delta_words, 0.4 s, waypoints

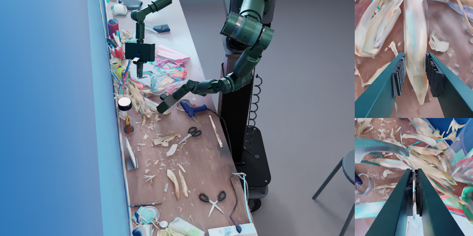R -193 1441 1834, -3 87 -49, -90 19 39, 4. L -79 1552 1699, -45 81 36, 63 0 78, 27. Base. Camera 1577, 0 69 72, 100 0 0

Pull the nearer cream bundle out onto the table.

R right 0 tipaway 0 close 4 L right 0 tipaway 0 close 27 B500500500
